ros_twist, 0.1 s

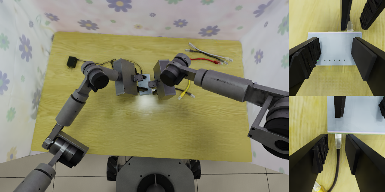R 454 11 37, -3 20 -98, 99 13 0, 28. L 480 68 42, 6 -60 -80, -99 -10 0, 50. Camera 253 73 794, 22 -1 -98, -2 -100 1

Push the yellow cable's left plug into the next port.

right_twist: {linear: {x: 0.000, y: 0.000, z: 0.000}, angular: {x: 0.00, y: 0.00, z: 0.00}}
right_gripper: {position: 0.028}
left_twist: {linear: {x: 0.000, y: 0.000, z: 0.000}, angular: {x: 0.00, y: 0.00, z: 0.00}}
left_gripper: {position: 0.048}
